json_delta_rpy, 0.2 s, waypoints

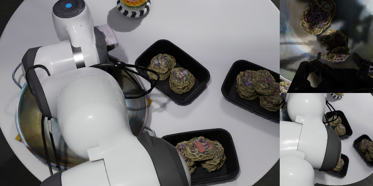R 714 -215 34, -2 -4 -100, 79 61 -5, 88. Camera 141 -13 1105, 40 -25 -88, -53 -85 0

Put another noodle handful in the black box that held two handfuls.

{"arm": {"position": {"x": 0.3, "y": 0.9, "z": -0.2}, "rotation": {"roll": 0.6, "pitch": 0.2, "yaw": 0.0}, "grip": 0.55}}
